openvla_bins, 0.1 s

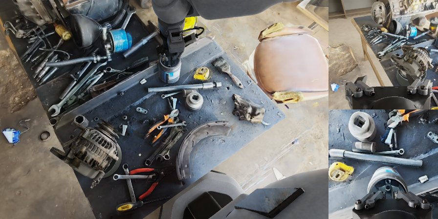R 19 -165 800, -1 36 93, -97 21 -9, 14. L -323 277 417, -16 -56 81, 98 -18 8, 90. Camera 766, 1 -36 -93

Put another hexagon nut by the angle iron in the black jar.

128 128 128 128 128 128 82 128 128 128 128 128 128 255
